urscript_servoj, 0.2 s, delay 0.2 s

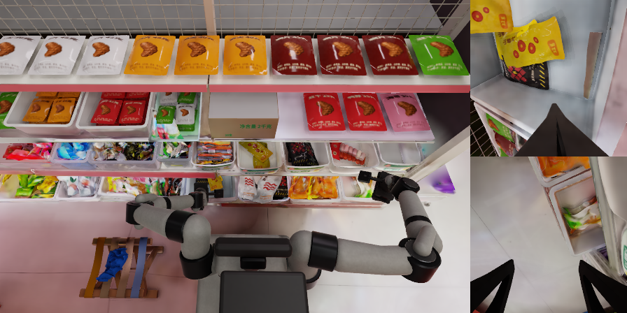R joints -76 94 -86 -90 11 5 -56, 301 -535 540, 11 -4 -99, 91 -39 12, 69. L joints -46 52 -91 -100 4 38 3, 384 224 305, 51 1 -86, -86 -1 -51, 0. Camera -106 33 1592, 47 2 -88, 2 -100 -1
servoj([-1.3214, 1.6385, -1.4997, -1.5648, 0.2001, 0.0924, -0.9705]) # right
rq_move(60) # right
servoj([-0.8101, 0.9152, -1.5962, -1.7397, 0.0617, 0.6700, 0.0521]) # left
rq_move(255) # left

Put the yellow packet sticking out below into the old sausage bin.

rq_move(58) # right
servoj([-0.7060, 0.7667, -1.4877, -1.5236, -0.0582, 0.6000, 0.0168]) # left
rq_move(199) # left
